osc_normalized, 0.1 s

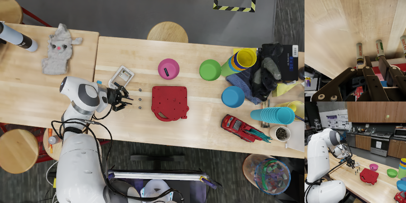R 508 141 72, -16 -65 -74, 96 -28 5, 21. Camera 449 -3 963, 6 3 -100, -1 -100 -3

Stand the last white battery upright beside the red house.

[0.166, 0.027, 0.005, 0.080, -0.046, -0.093, 1.00]
